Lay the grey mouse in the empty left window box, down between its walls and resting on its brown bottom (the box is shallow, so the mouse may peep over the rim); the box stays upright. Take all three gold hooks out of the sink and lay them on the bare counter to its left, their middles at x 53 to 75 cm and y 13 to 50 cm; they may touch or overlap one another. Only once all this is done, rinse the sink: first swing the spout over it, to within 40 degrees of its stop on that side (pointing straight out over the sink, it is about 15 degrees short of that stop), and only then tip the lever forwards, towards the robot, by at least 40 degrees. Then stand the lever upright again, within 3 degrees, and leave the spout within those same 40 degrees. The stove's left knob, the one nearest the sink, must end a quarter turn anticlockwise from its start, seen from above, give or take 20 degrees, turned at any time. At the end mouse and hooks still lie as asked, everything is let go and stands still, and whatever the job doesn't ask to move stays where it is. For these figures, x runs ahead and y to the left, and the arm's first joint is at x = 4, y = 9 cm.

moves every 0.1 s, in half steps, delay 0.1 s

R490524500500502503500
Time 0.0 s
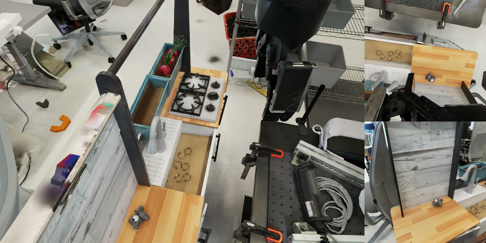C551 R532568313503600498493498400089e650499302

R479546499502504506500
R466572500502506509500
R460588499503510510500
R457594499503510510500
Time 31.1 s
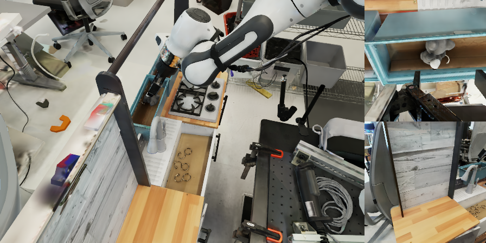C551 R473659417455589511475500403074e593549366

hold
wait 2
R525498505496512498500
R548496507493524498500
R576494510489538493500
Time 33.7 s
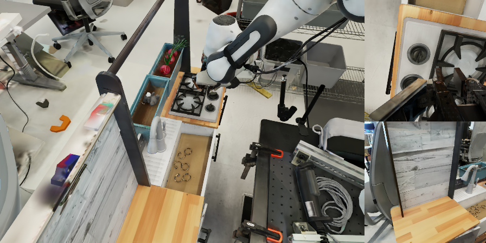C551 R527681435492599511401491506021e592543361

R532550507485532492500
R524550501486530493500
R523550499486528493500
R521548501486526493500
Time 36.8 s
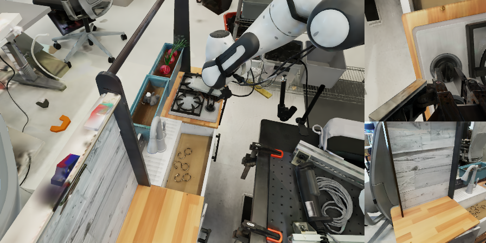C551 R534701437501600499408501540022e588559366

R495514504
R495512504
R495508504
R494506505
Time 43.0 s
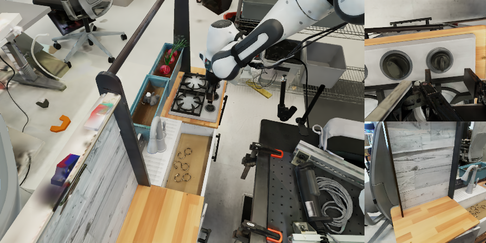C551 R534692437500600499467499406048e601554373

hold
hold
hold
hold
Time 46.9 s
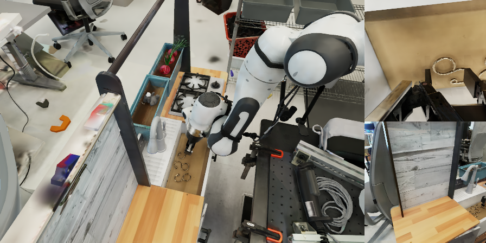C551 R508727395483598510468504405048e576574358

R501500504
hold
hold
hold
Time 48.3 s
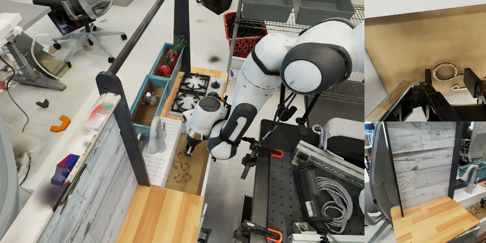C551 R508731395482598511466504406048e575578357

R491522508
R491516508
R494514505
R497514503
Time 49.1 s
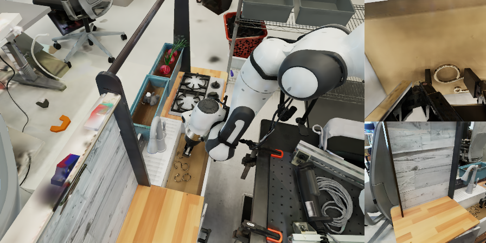C551 R506733396481597512466505406048e575581357

R503514497499498498460
R506514498499498498460
R510516500497500497465
R511516501497500497466
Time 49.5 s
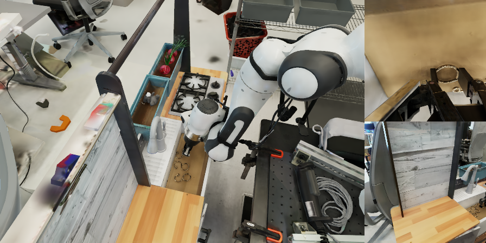C551 R505733396480597512467505406034e575581357

R511516501497500497466
R511516501
R511516501
R511516501
R511516501
R514498498
R517480496
R522460495
R526438491
R529412489
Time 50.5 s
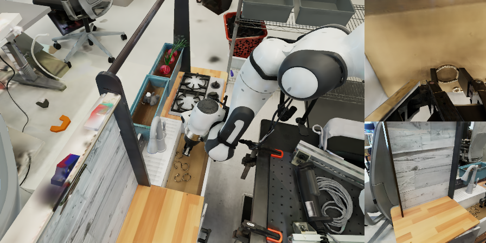C551 R505733396480597512467505406034e575581357

R531392484
R530408486
R528430484
R527454485
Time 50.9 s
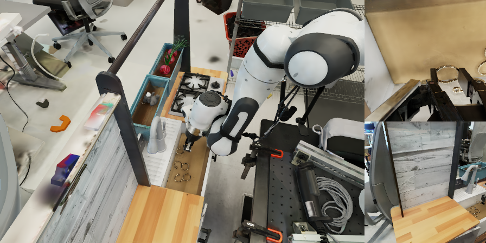C551 R507723395480597512467505406034e575572357

R523472486
R519478489
R516480492
R512480495
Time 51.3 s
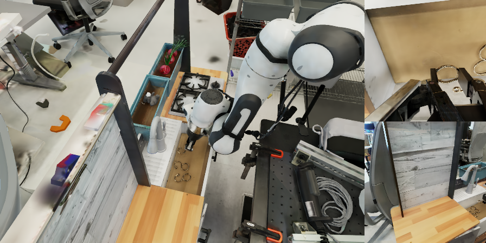C551 R508721394481598511468505406034e576568356

R509482498
R504488499
R502496499
R497502497
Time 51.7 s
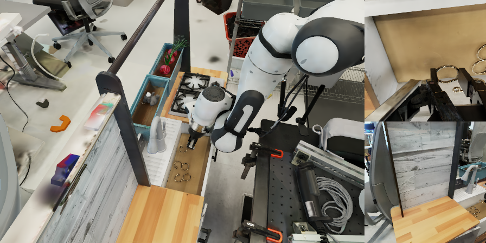C551 R510718394482598511467505406034e576565357

R496506495
R495506497
R494506499
R496506501
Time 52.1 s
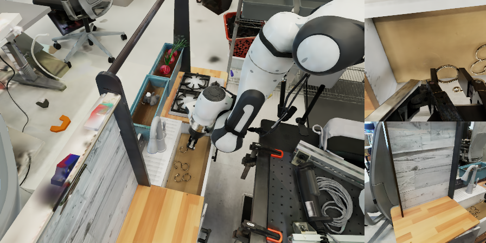C551 R510718394482598511467504406034e577564357

R497506503
R497506503
R497506503
R497506503
R497506503
R497504503
R497504503
R497502503
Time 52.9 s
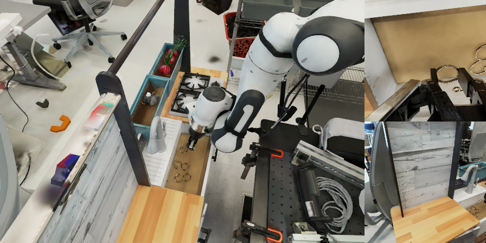C551 R510718394482598511467504406034e577565357

hold
hold
hold
hold
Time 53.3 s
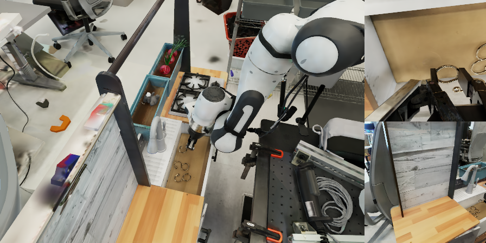C551 R509719394481598511467504406034e576565357

hold
R501484479
R498470457
R495442421
R495416390
R497408380
R504410385
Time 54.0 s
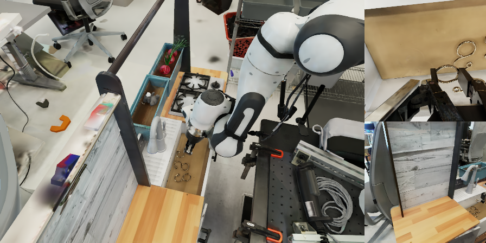C551 R506715384480598509469502405034e575561353

R509418399503504497490
R517436429503506497490
R515450433504508499490
R509458430504508499490
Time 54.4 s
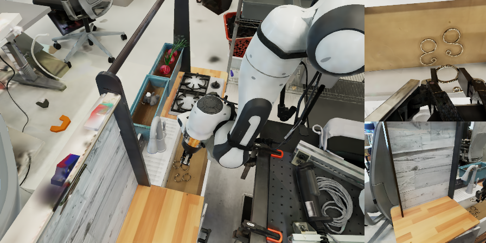C551 R504707369481598509470503405034e571552342

R503464419503508500490
R502466431503506500490
R498470429503506500490
R495472429503508500490
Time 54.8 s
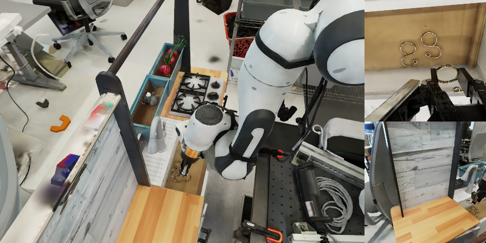C551 R502705357482598509470503405034e568549334

R492476421504508502490
R496476436504508502490
R495478431504506502490
R494476430504506502490
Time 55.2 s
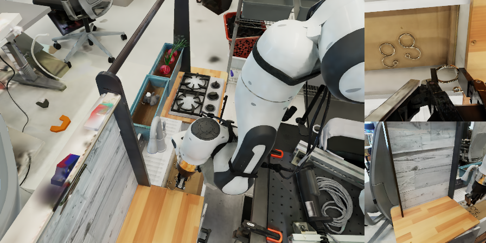C551 R499704345482598509470503405034e566548325

R489476424504508502490
R494476440504508502490
R493488441504508502490
R495500444503506500490
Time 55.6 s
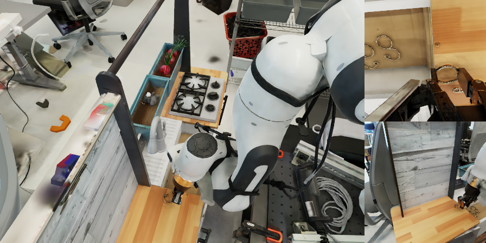C551 R496704333481598509470503405034e564548317

R500500466504506499490
R504512483504506499490
R506522501504508499490
R503520510503508500490
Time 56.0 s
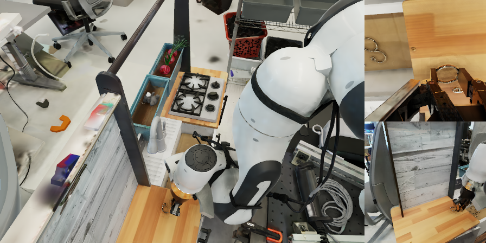C551 R496705326482598509470503405034e563548312

R500514513504508502490
R497504513504506502490
R496498511504506502490
R496496511504506502514
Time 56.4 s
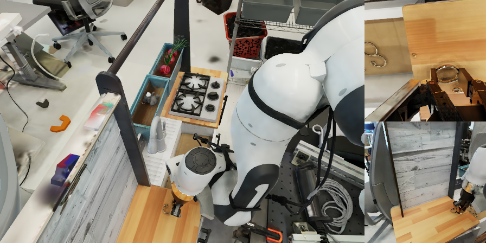C551 R496708326483598509470503405034e562550311

R496496508504506502514
R498482504503504503514
R500468500501502502507
R503444497
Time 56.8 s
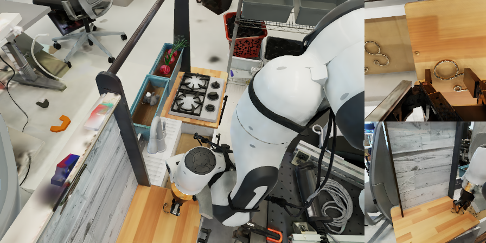C551 R496707327482598511468504405048e562550310

R509422498
R513428500
R522444498
R527464498
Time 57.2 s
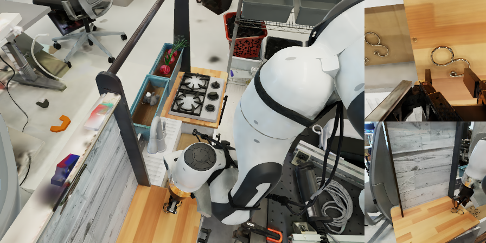C551 R493701327480597511467504406048e563546309

R529478497
R527484498
R523484499
R517484499
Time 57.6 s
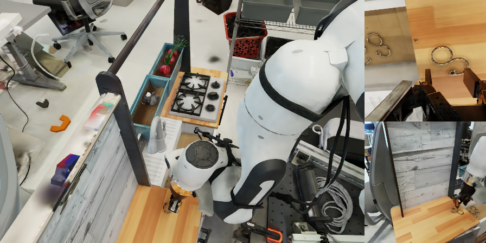C551 R494699327480597511467503406048e564544309

R510484500
R506490501
R503496500
hold
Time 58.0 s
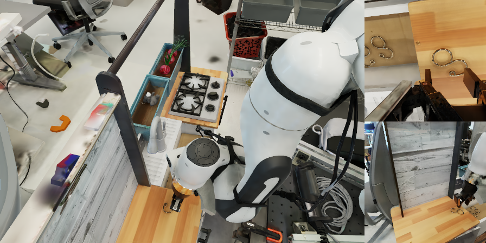C551 R497697327482598511467504406048e566541309

R498504501
R497506500
R496504501
R496504501
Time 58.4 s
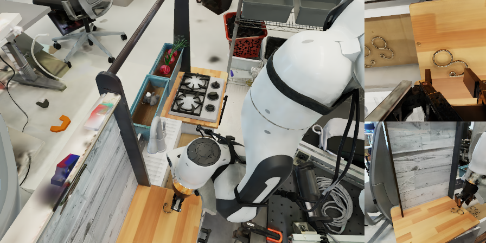C551 R497697327482598511467504406048e566541309

R496504501
R496504501
R496504501
R496504501
R496504501
R496504501
R496504501
R496504501
R496504501
R497504500
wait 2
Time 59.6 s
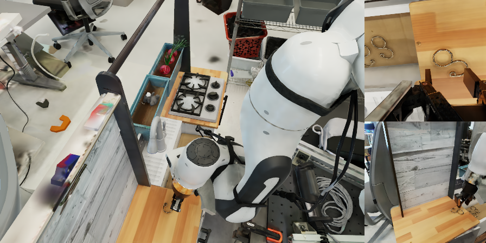C551 R497697327482598511467504406048e566541309

hold
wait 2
R501502520500506497500
R502506543499510493500
R503512570497514487500
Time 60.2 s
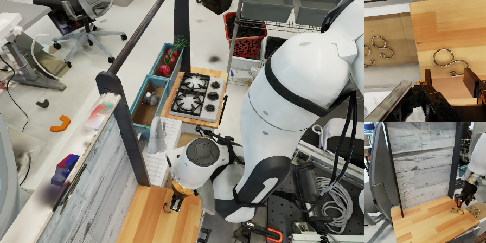C551 R497697328482598511467505406048e566542310

R506518589493516482500
R504518590492516481500
R503526588492516484500
R505532584490514485500
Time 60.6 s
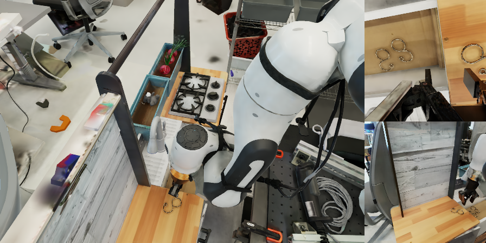C551 R498699341491599512460507409048e566543316

R504538577491514486500
R507548575493512488500
R507554575492510491500
R508556569492508491500
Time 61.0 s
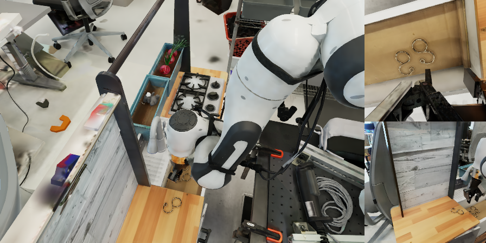C551 R500704354498599510454508412048e565548325

R509562568492506494500
R509566568493504495500
R510566565495502497500
R509564555495502497500
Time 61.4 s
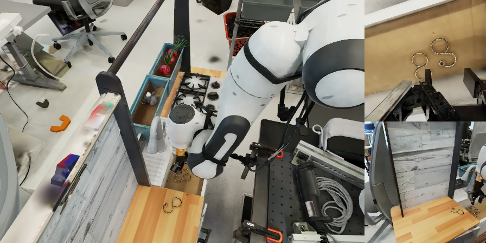C551 R502712365501600509452509413048e564556331

R506560545495502497500
R501552533
R498542525
R498534520
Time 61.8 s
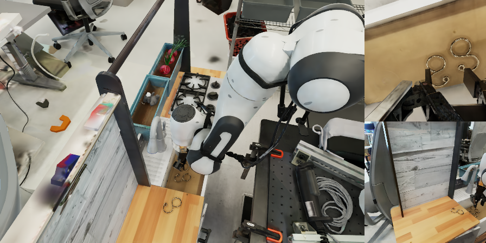C551 R504720372502600509452509413048e564564336

R497524513
R498520507
R498518504
R497520503
